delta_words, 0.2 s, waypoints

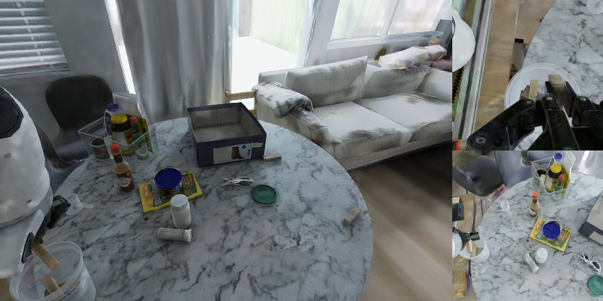R -339 367 236, -43 87 25, 50 0 87, 14. Camera 577, 0 58 81, 100 0 0

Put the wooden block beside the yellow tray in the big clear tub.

R right 1 down 11 away 1 tipaway 0 close 14
